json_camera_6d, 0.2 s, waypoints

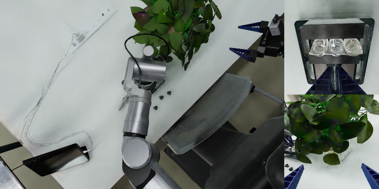R 354 -213 805, -86 -30 42, 44 -85 30, 103. L 3 -58 955, 1 5 100, 70 72 -4, 13. Camera 1002, 0 -5 -100
{"right": {"position": [0.354, -0.213, 0.805], "rotation": [-0.271, -0.442, -0.855, 0.440, -0.847, 0.299], "gripper": 0.103}, "left": {"position": [0.003, -0.058, 0.955], "rotation": [0.716, -0.697, 0.025, 0.698, 0.715, -0.042], "gripper": 0.013}}

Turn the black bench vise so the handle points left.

{"right": {"position": [0.354, -0.213, 0.805], "rotation": [-0.277, -0.441, -0.853, 0.440, -0.848, 0.296], "gripper": 0.103}, "left": {"position": [0.000, -0.054, 0.965], "rotation": [0.717, -0.697, 0.036, 0.698, 0.715, -0.042], "gripper": 0.000}}
